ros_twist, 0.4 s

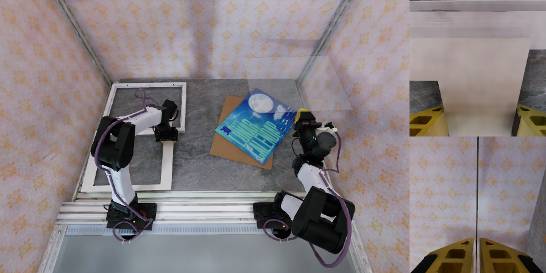R 340 -385 249, 100 1 7, 7 1 -100, 2. L 334 181 22, 3 0 -100, 1 -100 0, 48. Camera -112 3 852, 49 0 -87, 0 -100 0

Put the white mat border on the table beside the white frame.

right_twist: {linear: {x: 0.000, y: 0.000, z: 0.000}, angular: {x: 0.00, y: 0.00, z: 0.00}}
right_gripper: {position: 0.000}
left_twist: {linear: {x: -0.023, y: -0.008, z: -0.023}, angular: {x: 0.02, y: 0.02, z: -0.03}}
left_gripper: {position: 0.006}
